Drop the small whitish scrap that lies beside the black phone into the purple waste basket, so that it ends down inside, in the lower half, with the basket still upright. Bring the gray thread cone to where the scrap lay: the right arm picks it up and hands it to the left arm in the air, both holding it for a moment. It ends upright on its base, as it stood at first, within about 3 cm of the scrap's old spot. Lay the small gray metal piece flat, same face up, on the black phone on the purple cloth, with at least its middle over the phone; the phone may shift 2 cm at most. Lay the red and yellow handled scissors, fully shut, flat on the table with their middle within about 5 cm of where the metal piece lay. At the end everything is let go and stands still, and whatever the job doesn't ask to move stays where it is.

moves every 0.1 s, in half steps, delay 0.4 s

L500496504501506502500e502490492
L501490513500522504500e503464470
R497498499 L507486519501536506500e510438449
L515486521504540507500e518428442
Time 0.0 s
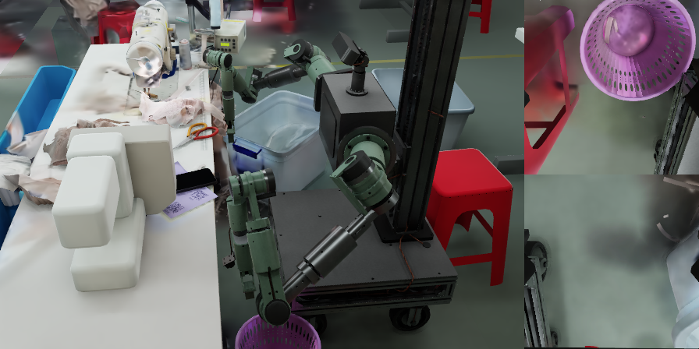C536 R462800726501600497488503599077e481772774 L485784503507600502483499599077e502760463

L520492521505534504500e519434448
L516496511501520502500e515454467
L507498503500506500500e506478487
hold
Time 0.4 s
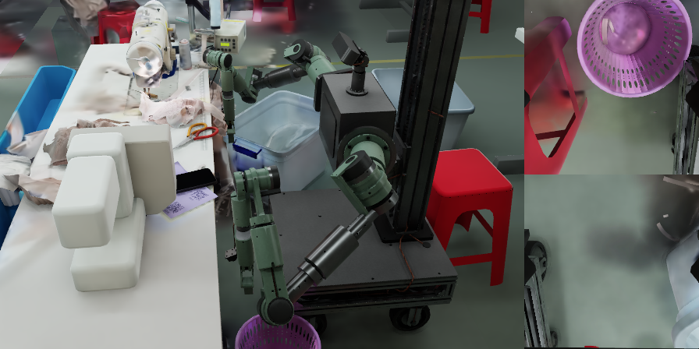C536 R462800726502600497488503599077e481772775 L486782507505600504504496600077e504753457

hold
hold
hold
L496488505501506502500e494488499
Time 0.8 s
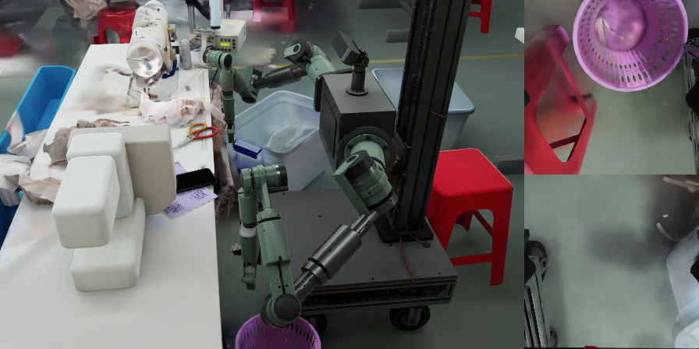C536 R462800726502600497488503599077e481772775 L489781509505600505517494598077e507744450

L489458521508518505500e487460494
L482420539516530511500e481428488
L483388553522538517500e485404483
L494368563526544519500e493390481
L507360564527544521500e504390481
L518370559527538521500e516408481
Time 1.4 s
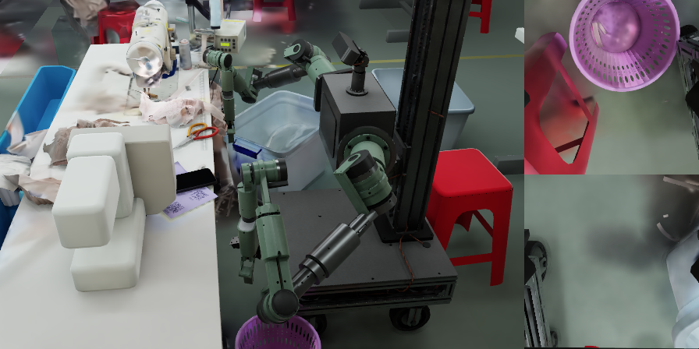C536 R462800726502600497488503599077e481772775 L488775513503600509527491596077e505737449

L524392546523532518500e519430486
L517434527513518513500e514458492
L506476510503506505500e505482497
L500496500
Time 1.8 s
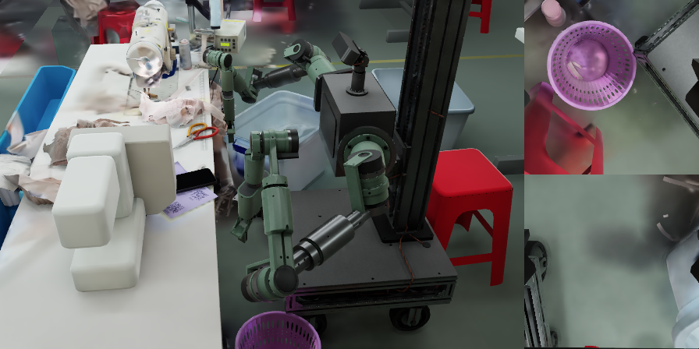C536 R462800726502600497488503599077e481772775 L488748526495596528558480579077e504717445

hold
hold
hold
L487492513502504499500e487496510
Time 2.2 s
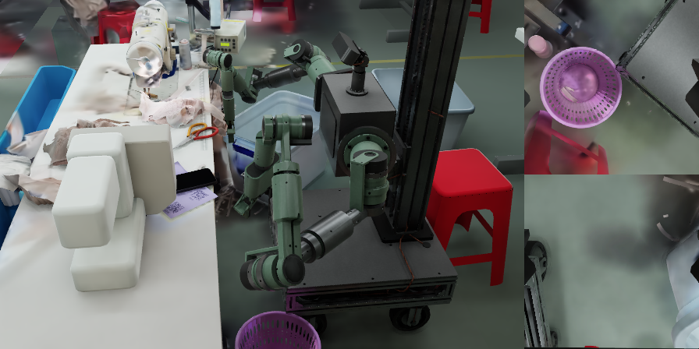C536 R462800726502600497488503599077e481772775 L491736531492593537569478569077e506708444

L452476549504512502500e451484538
L412460590505522504500e412466578
L384452627500528507500e391446615
L371454649494528513500e390424644
L373460652487526517500e412414657
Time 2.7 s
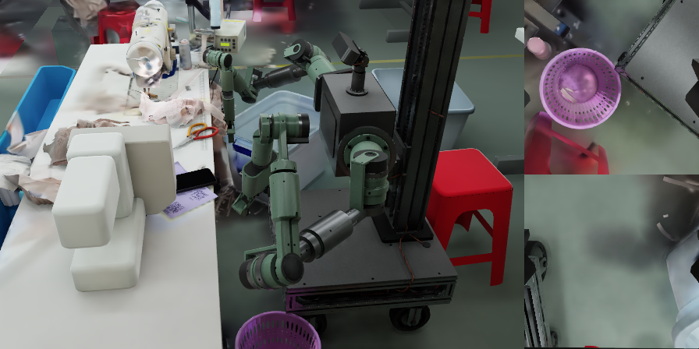C536 R462800726502600497488503599077e481772775 L488734533493592538571477567077e503706447

L389470640481522519500e435412656
L415478610481516519500e461426630
L451488566487510513500e483454582
L484494524494504506500e494482532
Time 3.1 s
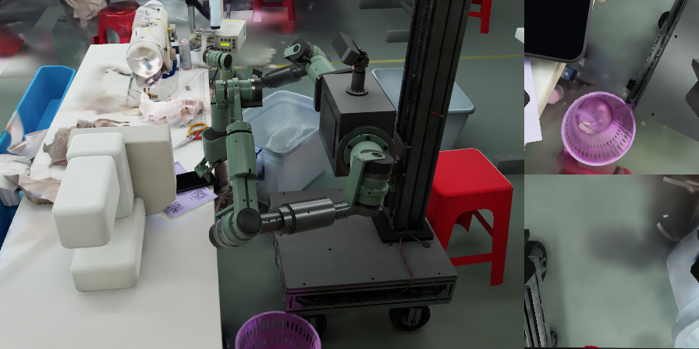C536 R462800726502600497488503599077e481772775 L463725560494592538584484552077e484695470

L498498504
hold
hold
hold
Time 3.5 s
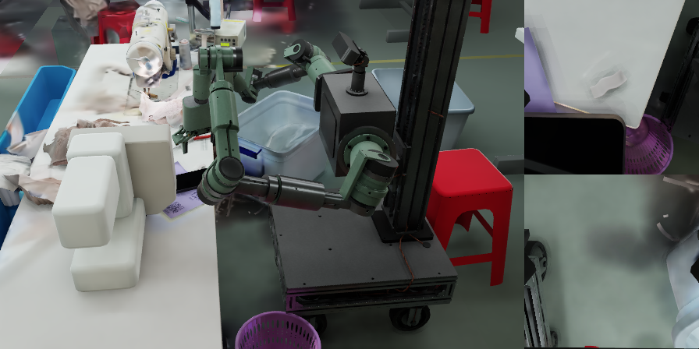C536 R462800726502600497488503599077e481772775 L448721580488595529590499543077e475682493

L502506499493514500491
L503514498486528497491
L505516497483530496486
L505514497485530498493
L504514500485532498489
L503516498482532497492
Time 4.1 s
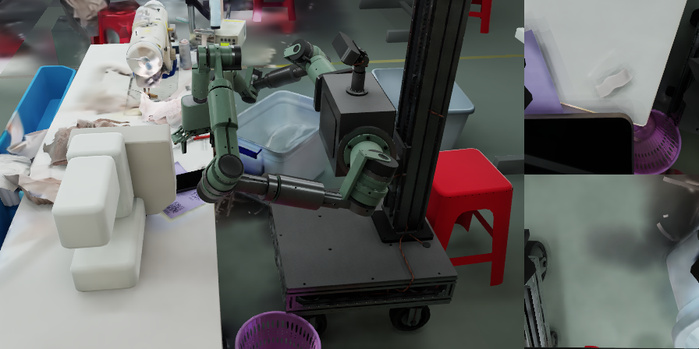C536 R462800726502600497488503599077e481772775 L448722580489596526593501536071e475682496

L505516497482532497488
L506514499485530498494
L504514500485530498488
L503516498485532498493
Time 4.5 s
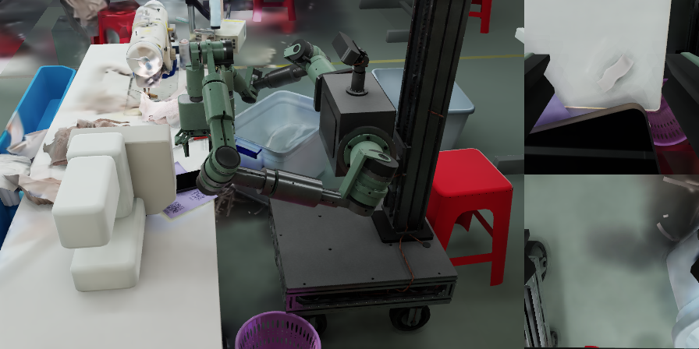C536 R462800726502600497488503599077e481772775 L448725579496599516599502512054e473681503

L503520498490518499500
L502526499
L500520500
L500514500
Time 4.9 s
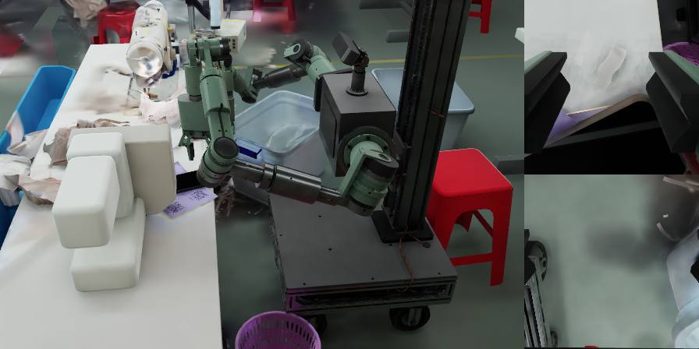C536 R462800726502600497488503599077e481772775 L450729578500600504599500487039e471681511

L500514500
L499510498
L500506500
L500504500500500500464
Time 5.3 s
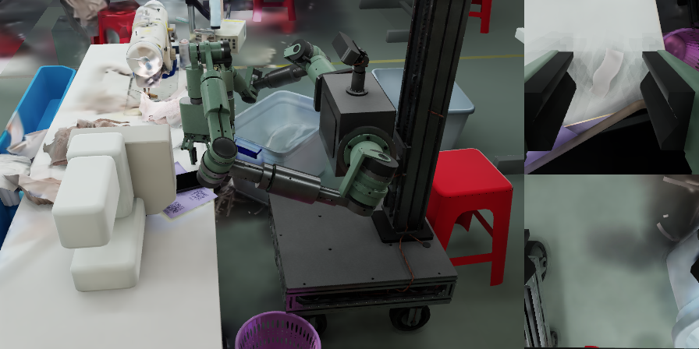C536 R462800726502600497488503599077e481772775 L450732578500600500598500481036e471682513

L500502500500500500464
L497500499500498500476
L496502498500498500492
L500498500500500500491
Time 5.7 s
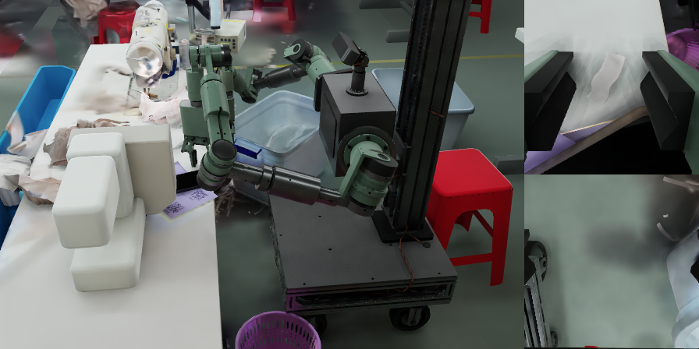C536 R462800726502600497488503599077e481772775 L450734578500600501598500482030e470683513

L500500500500500500491
L499494503
L497490507
L497482507
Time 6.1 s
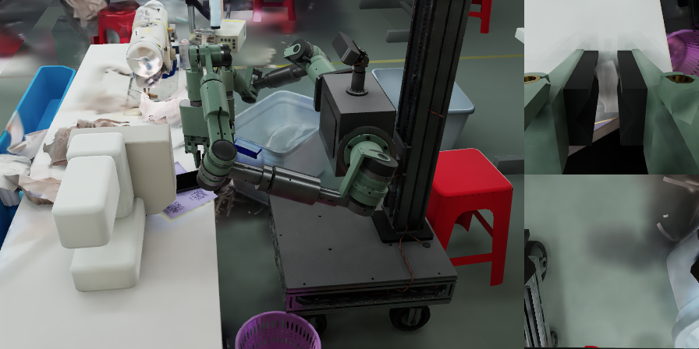C536 R462800726502600497488503599077e481772775 L450734578500600501598500482010e470683513

L497476507
L503474505
L508474505
L509474504
L509474504
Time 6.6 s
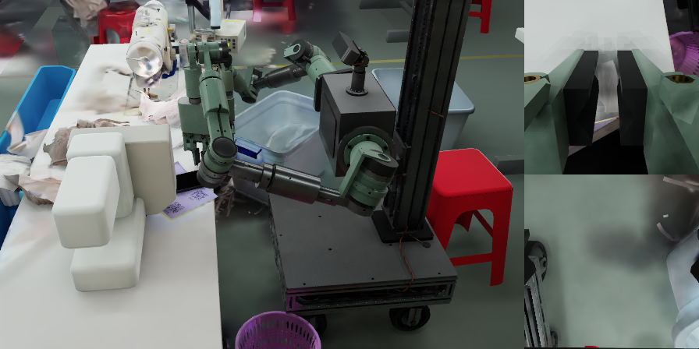C536 R462800726502600497488503599077e481772775 L449731579500600501599500483010e471682514

L509474504
L509474506
L508480505
L504492502
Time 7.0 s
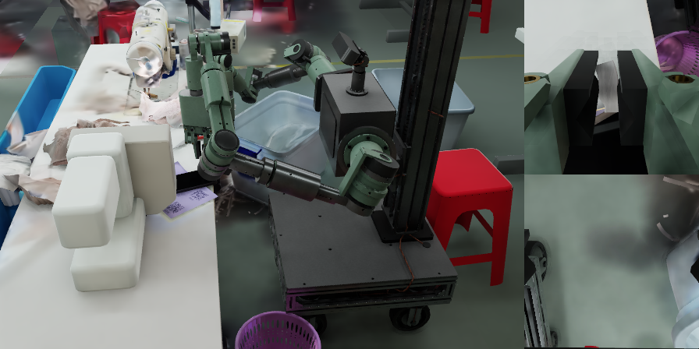C536 R462800726502600497488503599077e481772775 L450726580500600501598500482010e472678516

hold
hold
hold
L502500496502502499492e499504491
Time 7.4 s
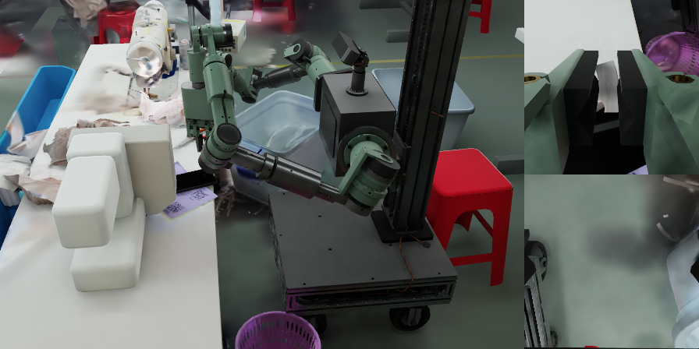C536 R462800726502600497488503599077e481772775 L452722581500600501598500482010e473675517

L515504486510510496492e496514463
L531510474519516493492e496532425
L545512458526520493492e502546393
L559514444532526494492e510558369
L574514430534526498492e527566354
L585514421533524500492e544570348
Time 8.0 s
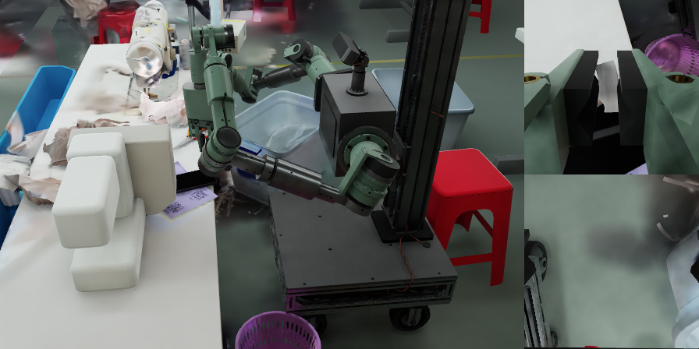C536 R462800726502600497488503599077e481772775 L455721579502600506597499477010e473677512

L597518421529522505492e559568357
L598526420524518508492e572560366
L595528429517516508492e578550383
L583528441510510508492e573536410
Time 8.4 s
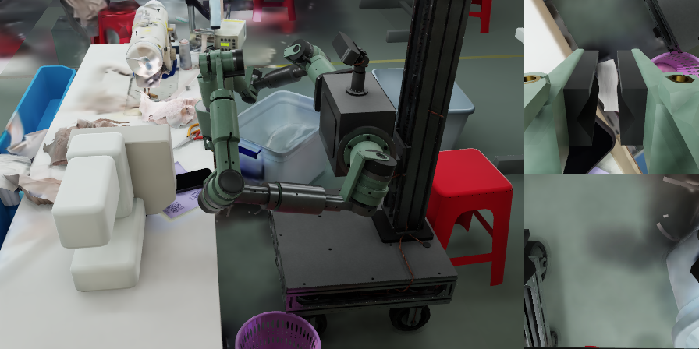C536 R462800726502600497488503599077e481772775 L469724567508596528591504459010e477689485

L567524456507508507492e560528434
L539518476503506505492e538516462
L513508490e515506486
hold
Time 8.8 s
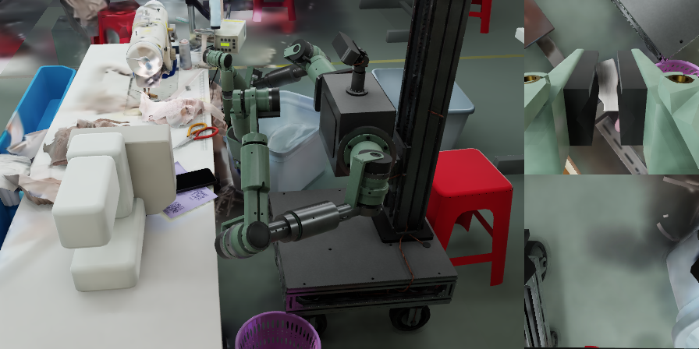C536 R462800726502600497488503599077e481772775 L490729551507590542584517448010e491701459

hold
hold
hold
L496510500502498499492e506506494
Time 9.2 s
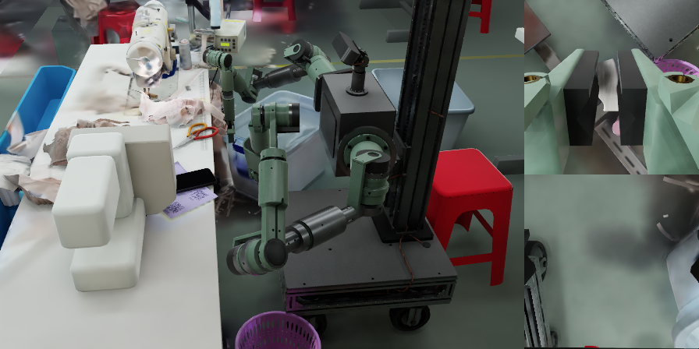C536 R462800726502600497488503599077e481772775 L497732547506590544582521446010e498704450

L486538500501496494492e517518485
L472578496501494490492e531532474
L467616488500492488492e546542464
L474650474496492486492e561546457
L489674460495494484492e571542456
L512688443493496485492e578534456
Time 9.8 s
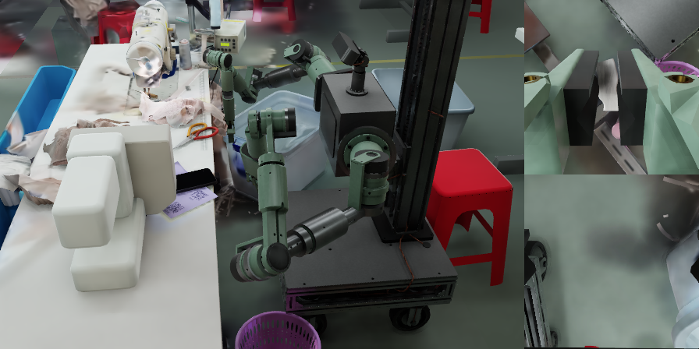C536 R462800726502600497488503599077e481772775 L495738547508589545583520447010e501707448

L539684431492500486492e579522460
L562666429492502486492e573510466
L571640432493504488492e562502475
L565602445495506492492e546498483
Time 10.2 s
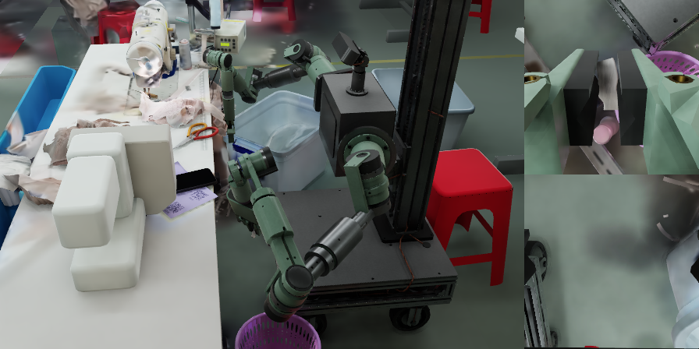C536 R462800726502600497488503599077e481772775 L490770541514589543586511450010e513715440

L544556468497502495492e527498490
L520522487e510500496
L503504498
hold
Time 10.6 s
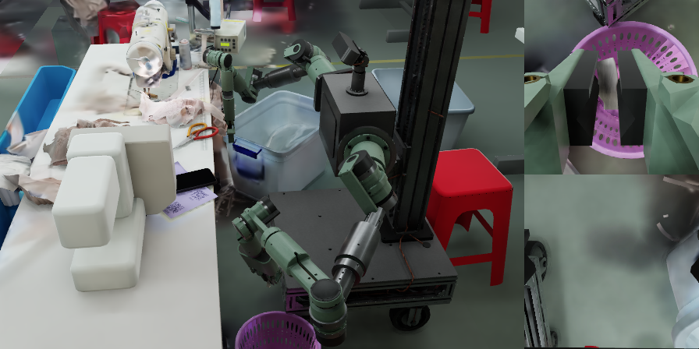C536 R462800726502600497488503599077e481772775 L502803527522590538585502447010e527718433

hold
hold
L500500500500502500540
L500500500500500500540
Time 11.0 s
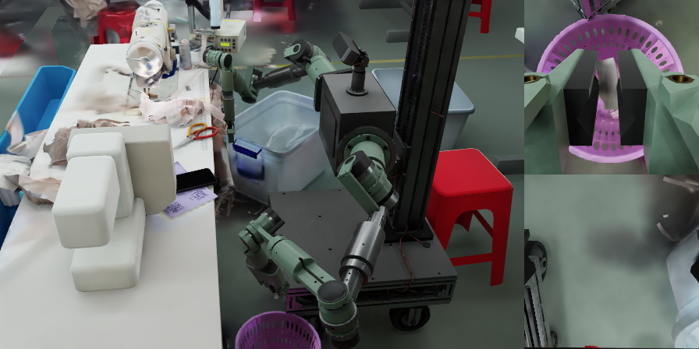C536 R462800726502600497488503599077e481772775 L506808524524590537584499447010e531718432

L500500500500500500540
L500500500500500500540
L500500500500500500527
L500500500500500500516
hold
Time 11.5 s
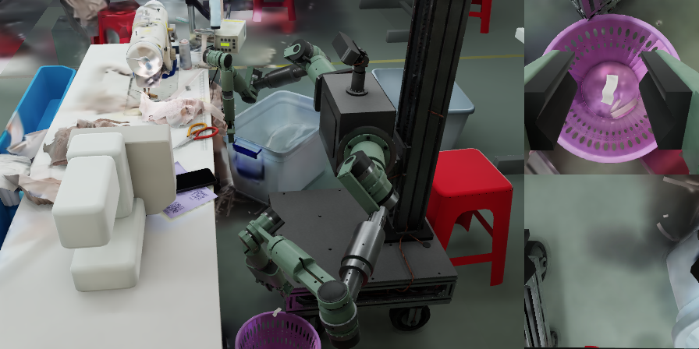C536 R462800726502600497488503599077e481772775 L506808524524590537584500446042e531718432

hold
hold
hold
hold
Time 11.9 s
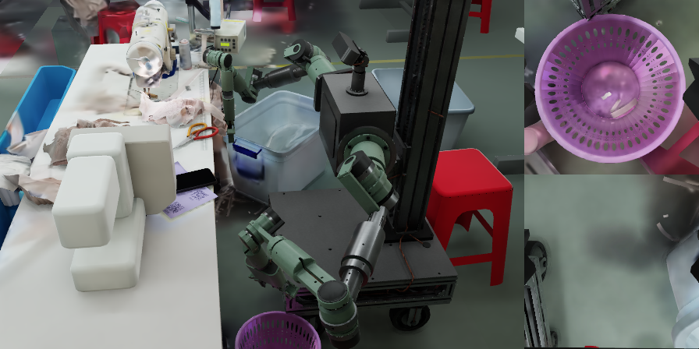C536 R462800726502600497488503599077e481773774 L506808524524590537584500446075e531718432

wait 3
R506510464493500504500e506518482
R521526383475502516500e522556444
R541526328461506520500e539580419
R541512359466506514500e535564431
R521502435484500505500e518528468
R504500488
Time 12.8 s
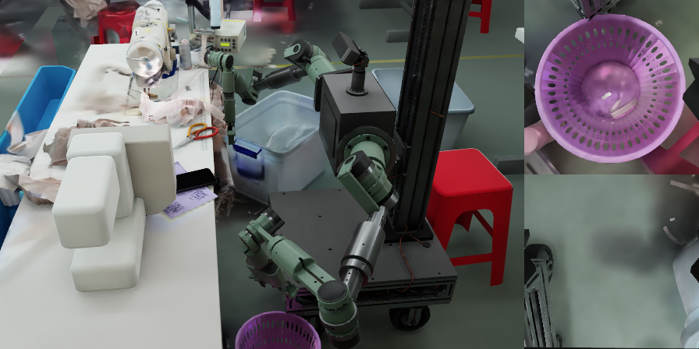C536 R462801719498600492489508599077e482775772 L506808524524590537584500446075e531718432

hold
hold
hold
R506502494493502497500e511506503
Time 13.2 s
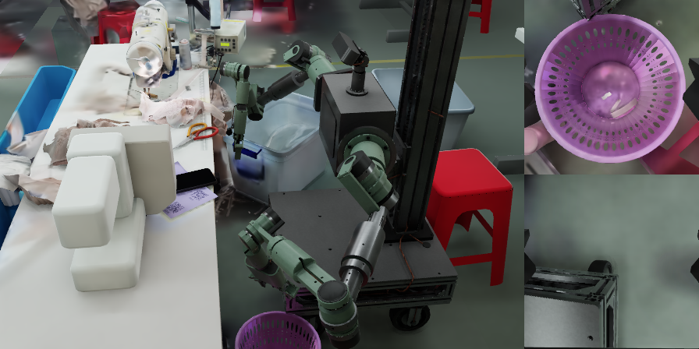C536 R469804697489596474490525596077e488786761 L506808524524590537584500446075e531718432

R523502476482510490500e535522504
R545496458468518480500e565538502
R557486448453528470500e598548505
R555474452444538464500e630552511
R541458467442548463500e647546512
R528448492442556461500e661534513
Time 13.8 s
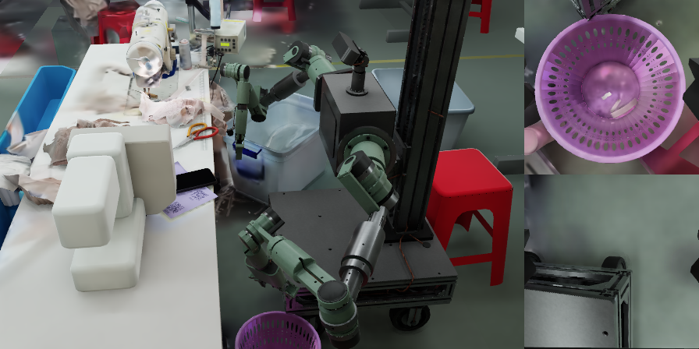C536 R472804694493594466497534594077e494789761 L506808524524590537584500446075e531718432

R513446518446558463500e664520513
R495446541455558469500e650504510
R490458556464552473500e630494508
R488468552474540481500e599488504
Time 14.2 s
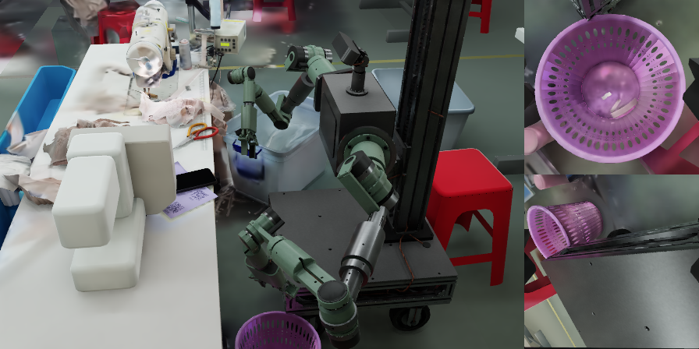C536 R481796685498573431536565567077e520798763 L506808524524590537584500446075e531718432

R493482538485524488500e561490504
R500494514495508496500e524496501
hold
hold
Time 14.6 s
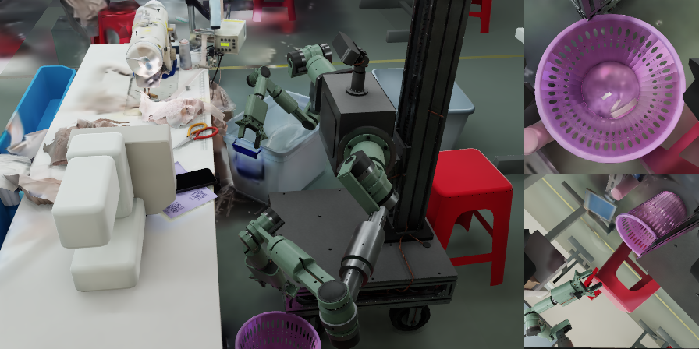C536 R480785693479550416570568523077e548800765 L506808524524590537584500446075e531718432

hold
hold
R493492516500504500500e499494513
R479464553502512499500e491476550
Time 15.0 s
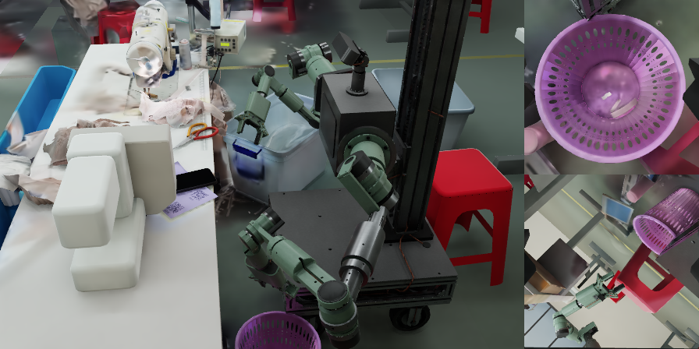C536 R480784696475547415573566515077e554798767 L506808524524590537584500446075e531718432

R468422593503518501500e479448598
R465380614503522505500e468420631
R472344607503520508500e461392642
R490322582504514510500e453370640
R509320549505506511500e450358623
R526338515505498511500e453364598
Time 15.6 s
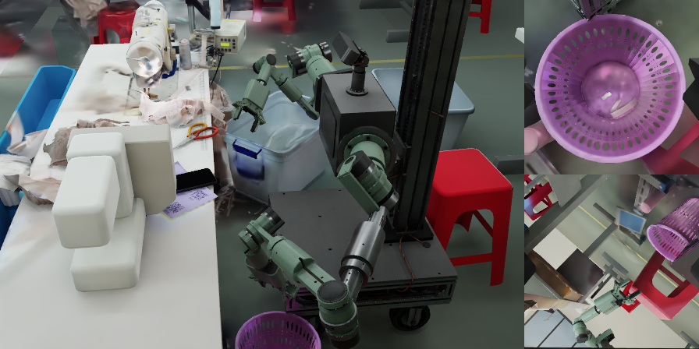C536 R475771710466547419575566507077e551790780 L506808524524590537584500446075e531718432

R532376494503494508500e461388567
R522428491502496503500e476432534
R510474496e490472514
R502496499
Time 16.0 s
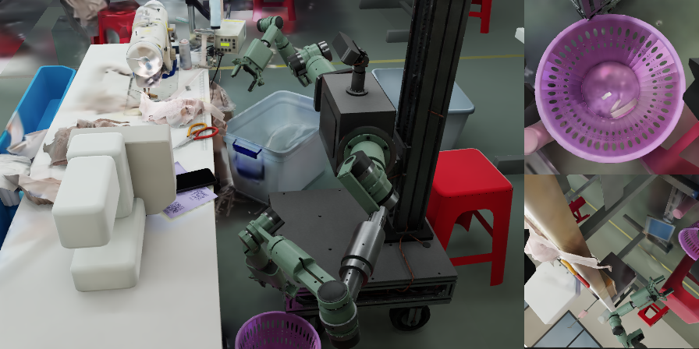C536 R474735725456546423571570501077e542765806 L506808524524590537584500446075e531718432

hold
hold
hold
R500498500e497498502
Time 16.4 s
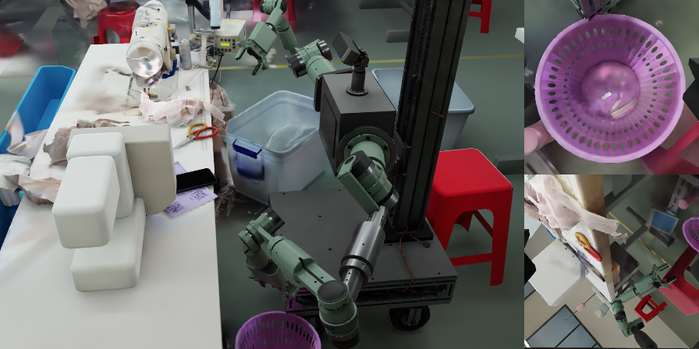C536 R478721723457545422569572503077e537750815 L506808524524590537584500446075e531718432

R499494498500496493500e487484506
R499488494500494486500e472460515
R495484492501492478500e461440520
R492480491504490472500e453420522
R487476491508494467500e444398521
R484472489512496462500e440382517
R478470490514500458500e441368508
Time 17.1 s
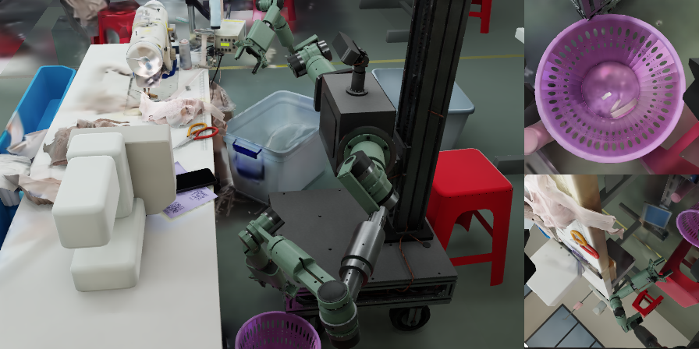C536 R477719723463549421575566505077e533744816 L506808524524590537584500446075e531718432

R470470490518506458500e447354498
R462466493523514457500e454344486
R457464496526522458500e461340472
R451462497526528462500e470344460
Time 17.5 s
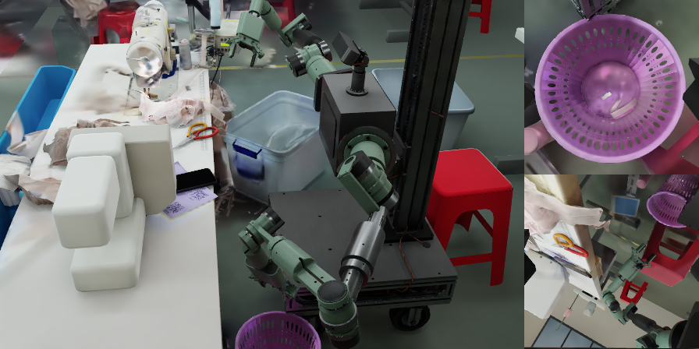C536 R474714721481561423590543511077e522723820 L506808524524590537584500446075e531718432

R448460500526532470500e485344450
R448452507526538477500e499350442
R449444506524538482500e505362433
R451446509522538486500e511376427
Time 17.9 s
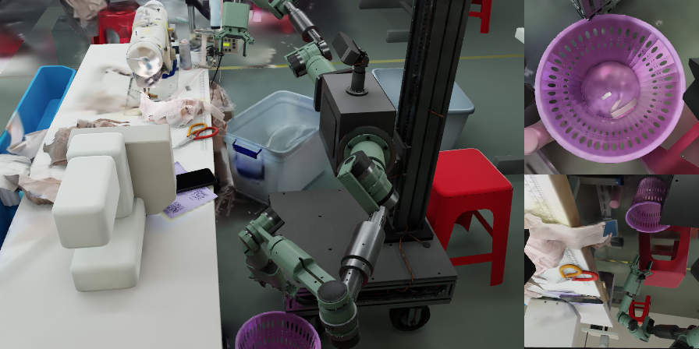C536 R466707720494576436599510502077e513691816 L506808524524590537584500446075e531718432

R459444507519536493500e518394430
R465448508517534497500e519414436
R474454507514528500500e518434446
R482464504510520501500e516452457
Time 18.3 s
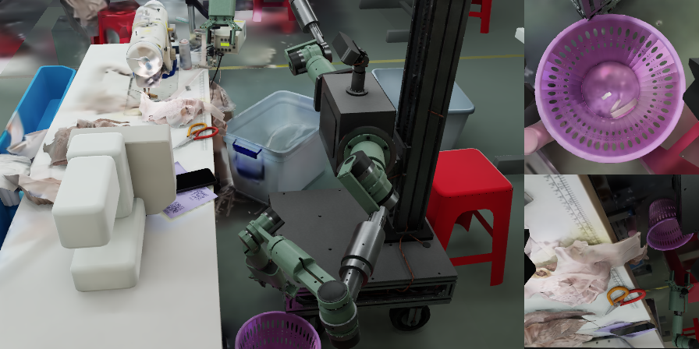C536 R454697721493587452597494475077e512661804 L506808524524590537584500446075e531718432

R491478501506512501500e510472475
R498492501e505490490
hold
hold
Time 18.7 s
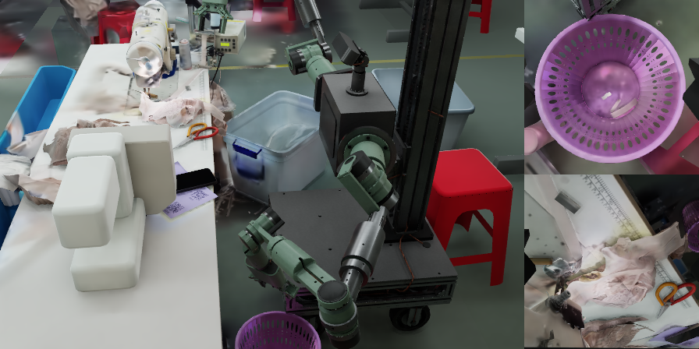C536 R447687723485592464588496452077e515645792 L506808524524590537584500446075e531718432

hold
hold
R484510512502506496500e494492490
R444536549512526485500e478474462
